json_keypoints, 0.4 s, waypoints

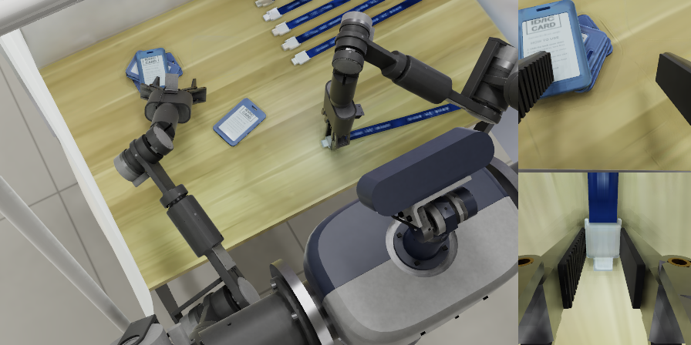R 378 -153 17, 0 -1 -100, -98 19 0, 25. L 651 94 51, 65 -34 -68, -51 -86 -5, 73. Camera -137 310 1518, 32 -17 -93, -48 -88 0
{"right": {"points": [378.4, -151.9, 137.0, 399.8, -157.5, 17.0, 355.8, -149.2, 17.1]}, "left": {"points": [572.9, 134.3, 132.8, 627.2, 53.9, 48.4, 674.0, 133.8, 53.3]}}

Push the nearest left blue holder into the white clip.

{"right": {"points": [379.1, -152.7, 137.4, 395.5, -156.5, 17.3, 361.0, -150.0, 17.5]}, "left": {"points": [524.0, 108.1, 138.9, 525.8, 21.0, 43.7, 606.4, 71.0, 46.8]}}
